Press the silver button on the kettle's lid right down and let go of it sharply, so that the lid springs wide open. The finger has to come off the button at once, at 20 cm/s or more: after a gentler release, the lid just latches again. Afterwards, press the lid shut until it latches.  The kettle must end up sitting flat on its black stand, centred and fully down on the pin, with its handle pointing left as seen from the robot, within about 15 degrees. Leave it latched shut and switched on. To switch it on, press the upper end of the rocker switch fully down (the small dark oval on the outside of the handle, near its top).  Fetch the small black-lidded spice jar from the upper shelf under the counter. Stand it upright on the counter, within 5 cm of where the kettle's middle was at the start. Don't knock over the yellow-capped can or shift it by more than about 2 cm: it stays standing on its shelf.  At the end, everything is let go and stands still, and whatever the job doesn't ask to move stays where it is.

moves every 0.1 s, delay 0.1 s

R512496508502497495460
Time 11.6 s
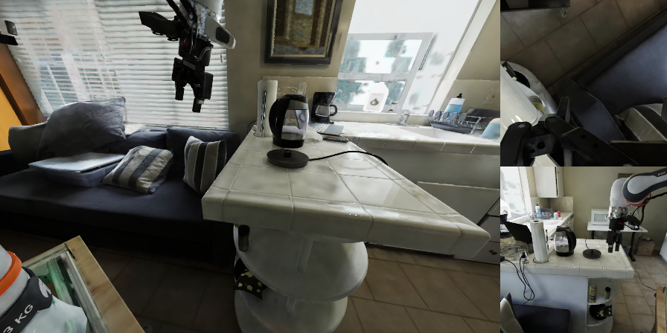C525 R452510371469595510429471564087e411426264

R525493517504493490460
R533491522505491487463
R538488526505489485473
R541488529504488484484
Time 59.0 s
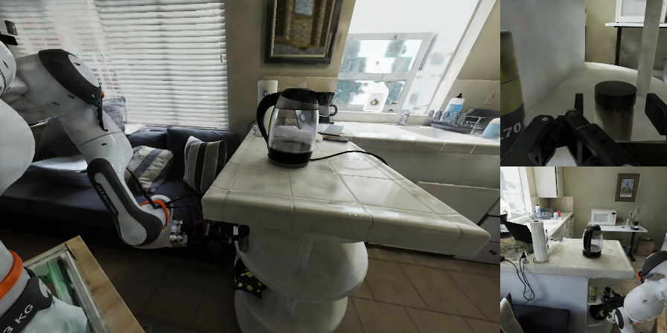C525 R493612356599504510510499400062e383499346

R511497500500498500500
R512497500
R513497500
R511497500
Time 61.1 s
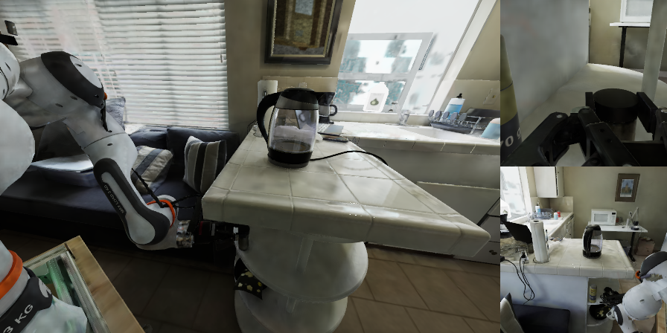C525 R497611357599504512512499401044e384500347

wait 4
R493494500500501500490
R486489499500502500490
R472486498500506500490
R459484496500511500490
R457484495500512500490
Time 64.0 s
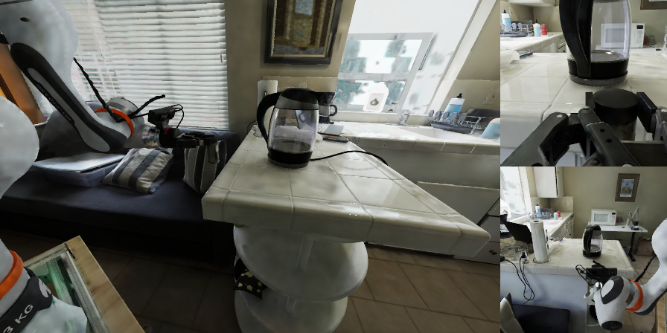C525 R467532392600503496496502400044e394442315

R524452528
R529464530
R534478532
R537487534
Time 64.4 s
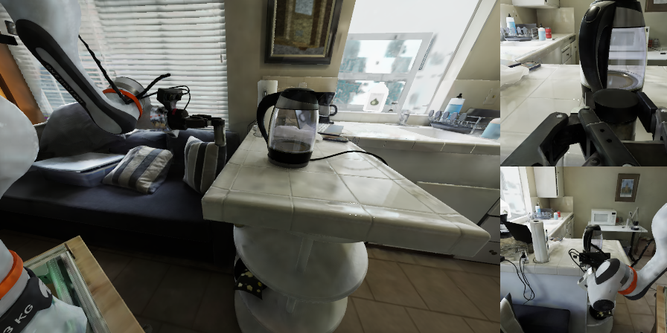C525 R475520399600504497496502400044e399438313

R539493536
R529496529
R529498531
R530499533
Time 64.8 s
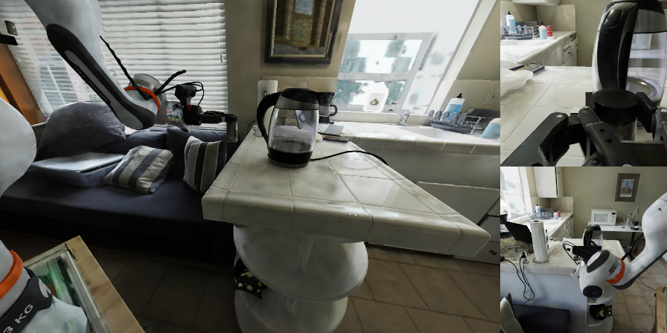C525 R485520405600505496496502400044e401441317

R535499537
R528498531
R531498532498501499490
R532498534
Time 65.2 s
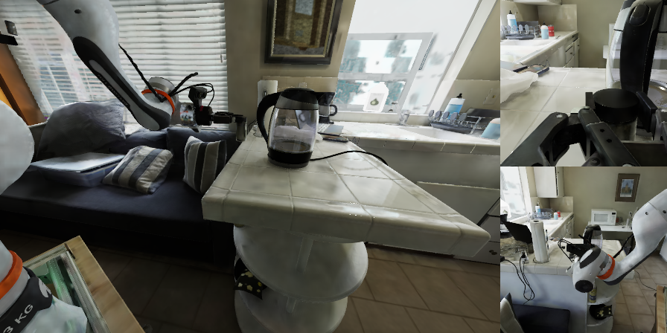C525 R494521412600505496496501400044e402445323

R537498538
R529497531
R532498531
R534499531
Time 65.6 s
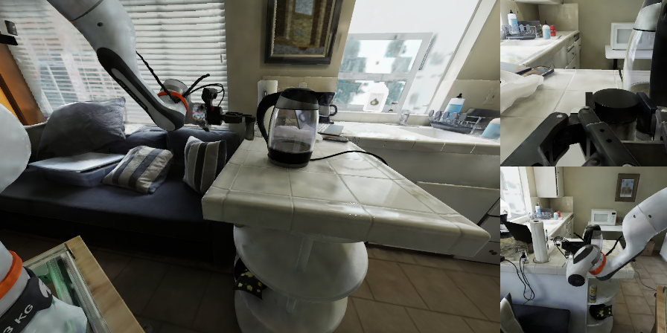C525 R503521418600505496496502400044e405449328

R539499534498501500490
R532499528
R535499527
R537500526
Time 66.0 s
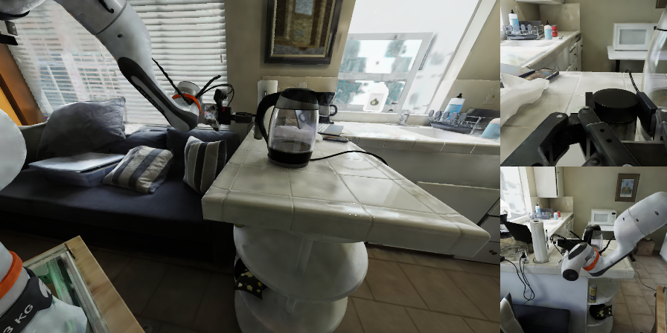C525 R513522424600505496496501400044e408454334

R542501528
R533500523
R536501522498502500490
R538501522498502501490
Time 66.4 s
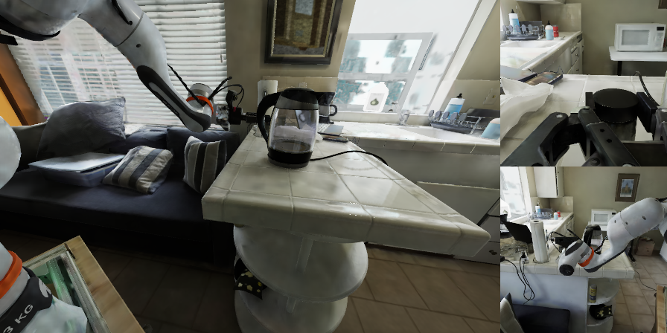C525 R524522428600505496495501400044e413460338

R544502523498502501490
R535502519499502501490
R537504519499503501490
R535506519499502502490
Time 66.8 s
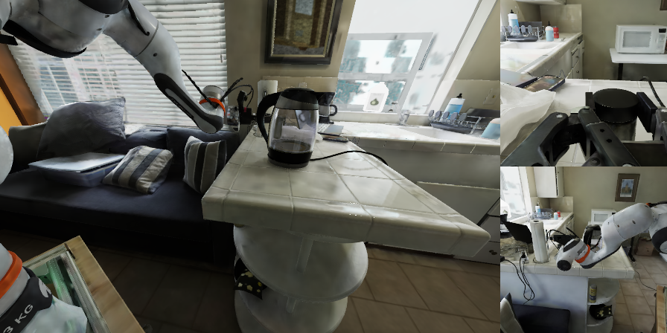C525 R535523431600504495495500400044e418465341

R534507520499502502490
R532507519
R523505516
R515509514
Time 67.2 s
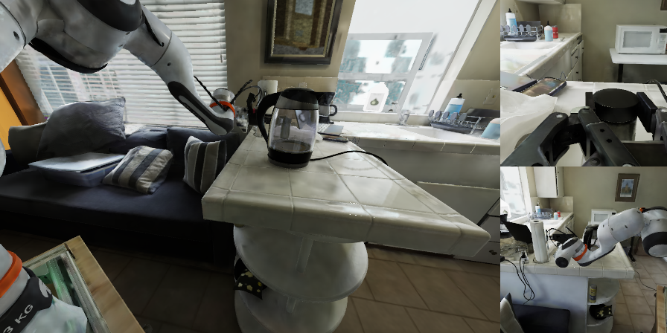C525 R544524434600504494494500400044e423470344

R510512513
R507514511499502502490
R506514510500502503490
R505513508500502503490
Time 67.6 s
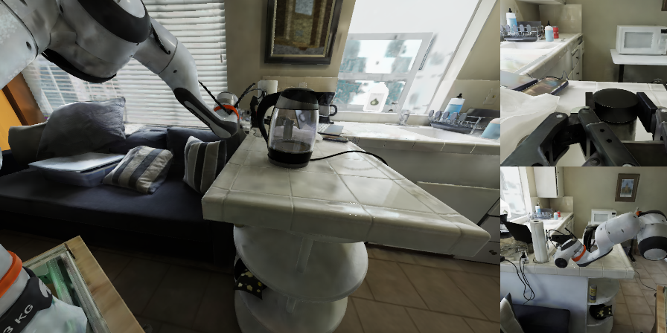C525 R546527435600504494494500400044e425474346

R504512507500502503490
R503512507500502503490
R503512507500502503490
R503510506501502503490
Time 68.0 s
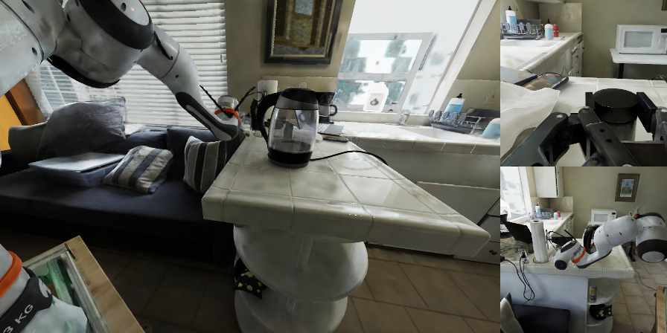C525 R546530435600504494494499400044e425476347

R503507506501502503490
R503504505501502503490
R503503505501502503490
R503502505501502503490
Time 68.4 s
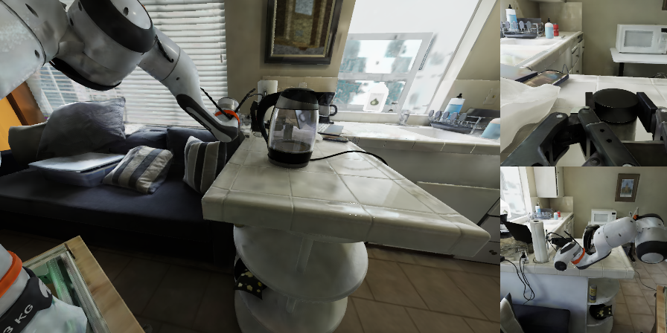C525 R546531436600504494494499400044e426477347

R503503505501502503490
R503502504
R502501503
hold
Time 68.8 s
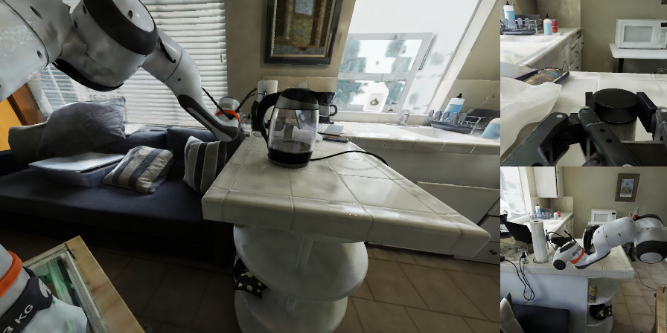C525 R547532437600507493493500400044e427478347

hold
hold
R498500499
R498500498
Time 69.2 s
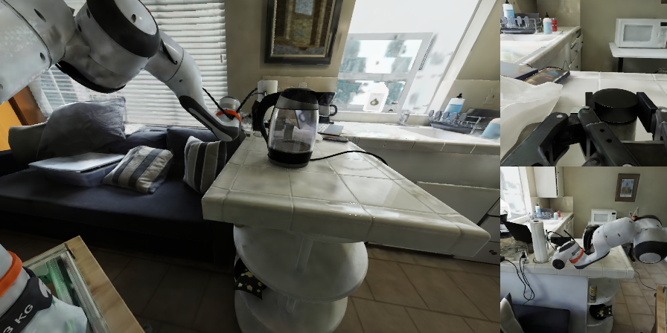C525 R547532437600507493493499400044e428479347

R499500498
hold
hold
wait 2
R499500499500500500525
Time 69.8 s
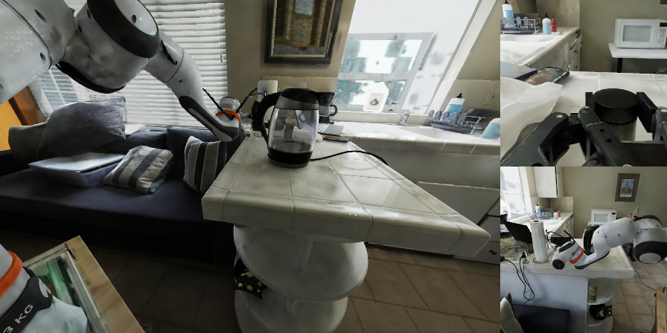C525 R547532437600506493493499400044e428479347

R499500499500500500525
R499500499500500500525
R499500499500500500516
R499501499500500500507
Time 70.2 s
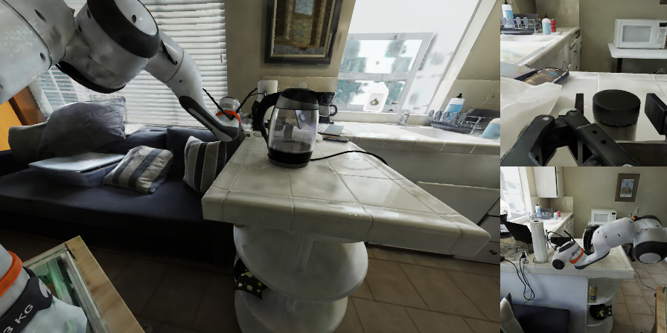C525 R547532437600506493493499400069e428479347

hold
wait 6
R489496500
R478494501
R468488502
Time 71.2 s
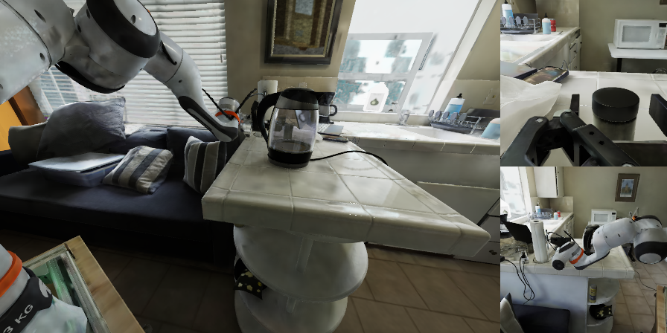C525 R546532437600506493493499400069e426478347

R464484501
R470484498
R468477496
R465471495
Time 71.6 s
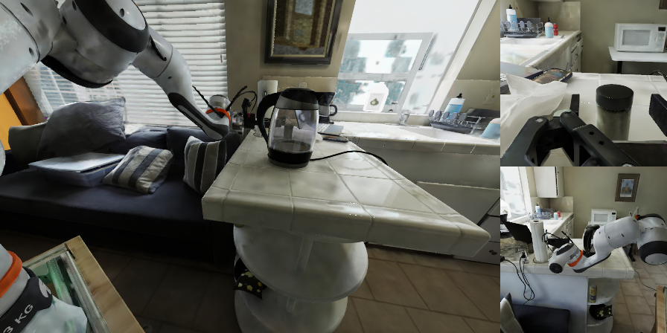C525 R535528440600504493493499400069e421475346

R473476495
R483484494
R493493493
R501498493
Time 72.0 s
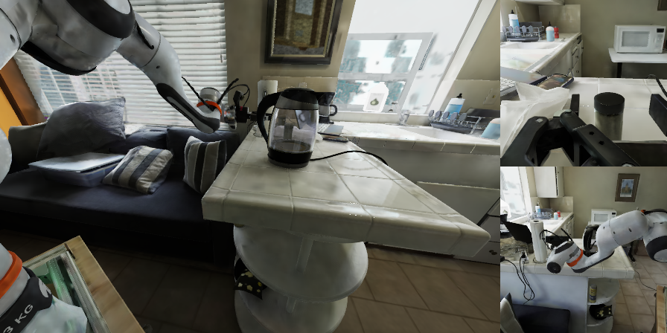C525 R528522440600505493493500400069e417470345

R503500494
R502499496
R501498498
R501497500
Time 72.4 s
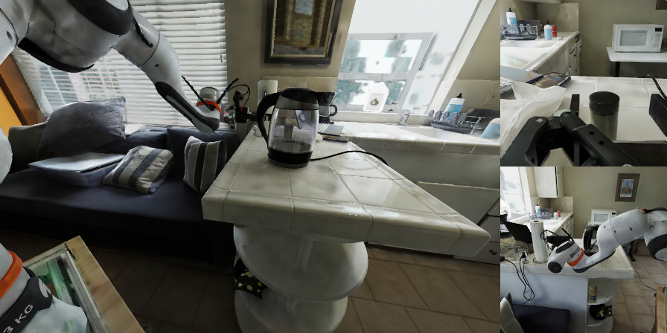C525 R528522438600505492492500400069e417469344

R501498501
hold
R500502502
R500503502
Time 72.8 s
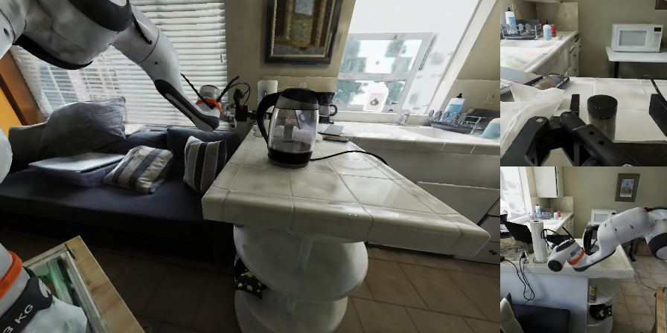C525 R528521438600506492492499400069e417468344

R500503502
R500502502
R500502502
hold
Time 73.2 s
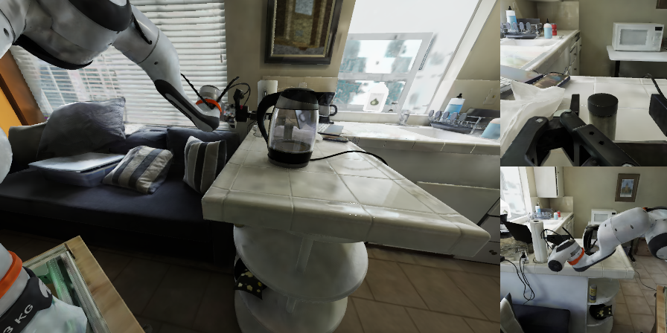C525 R528522438600506492492499400069e417468344

hold
hold
hold
hold
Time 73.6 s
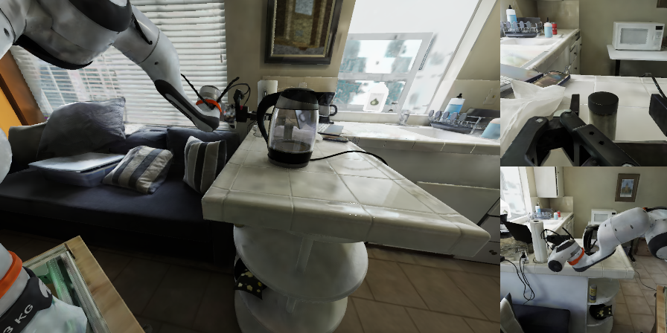C525 R528522438599507492492499400069e417468344

hold
hold
hold
hold
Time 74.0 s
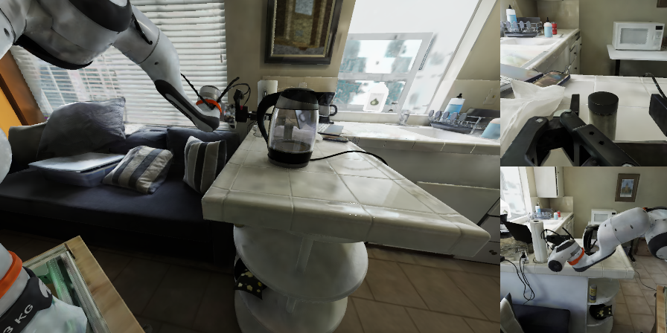C525 R528522438599507492492499400069e417468344

hold
hold
hold
hold
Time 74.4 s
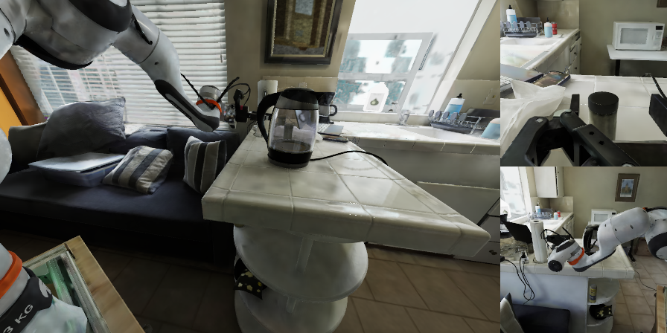C525 R528522438600507493493499400069e417468344

hold
hold
hold
hold
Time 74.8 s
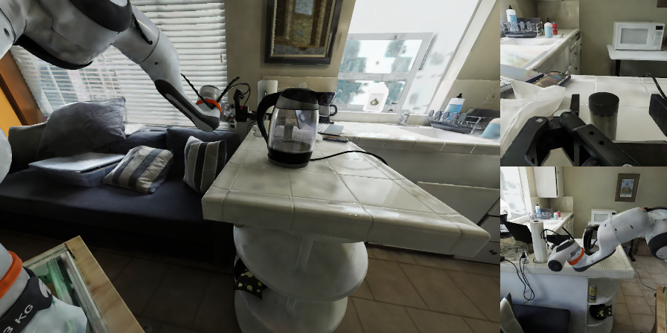C525 R528522438600507493493499400069e417468344

done
